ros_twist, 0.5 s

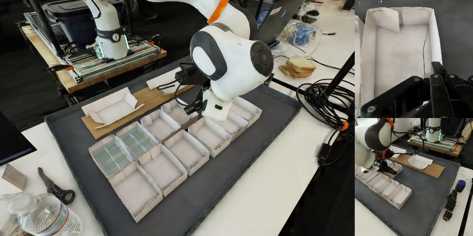R 603 -7 27, -57 5 -82, 7 100 1, 2. Camera 919 -362 469, -52 47 -72, 66 75 1

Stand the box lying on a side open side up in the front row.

twist: {linear: {x: -0.001, y: 0.000, z: 0.001}, angular: {x: -0.01, y: 0.00, z: -0.01}}
gripper: {position: 0.000}
